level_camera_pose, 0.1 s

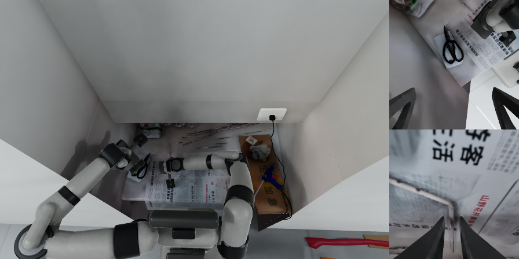R -157 1223 458, 0 94 34, -99 4 -12, 17. L -283 896 377, 1 95 31, 73 21 -66, 89. Camera 1241, -2 87 50, 100 2 0
R461806365500594534401504488017 L429724344501595531573521434089

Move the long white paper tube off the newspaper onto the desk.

R461806365499594534401503488018
